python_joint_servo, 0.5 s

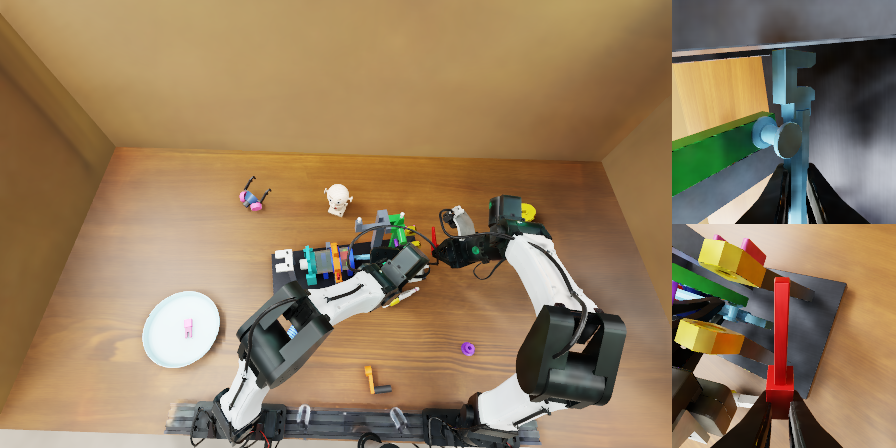R joints -8 101 72 -49 -34 -26, 369 -200 119, 25 55 -80, 42 -80 -42, 11. L joints -48 119 77 -14 -30 51, 382 -71 59, 69 -5 -72, -73 -1 -69, 11. Camera 12 40 895, 49 1 -87, 3 -100 0
right.servo_j([-0.135, 1.763, 1.264, -0.850, -0.600, -0.454])
right.gripper.move(0.011)
left.servo_j([-0.838, 2.084, 1.342, -0.252, -0.524, 0.897])
left.gripper.move(0.011)

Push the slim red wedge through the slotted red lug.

right.gripper.move(0.000)
left.servo_j([-0.829, 2.041, 1.303, -0.239, -0.545, 0.907])
left.gripper.move(0.000)
